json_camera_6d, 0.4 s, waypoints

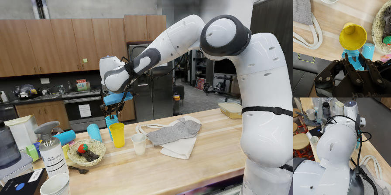R -193 111 755, -3 88 47, -86 22 -47, 37. Camera 470, -8 -96 -27
{"arm": {"position": [-0.193, 0.111, 0.755], "rotation": [0.516, 0.421, -0.746, -0.856, 0.218, -0.469], "gripper": 0.037}}

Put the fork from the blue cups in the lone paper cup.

{"arm": {"position": [-0.199, 0.114, 0.760], "rotation": [0.526, 0.428, -0.735, -0.849, 0.202, -0.489], "gripper": 0.036}}
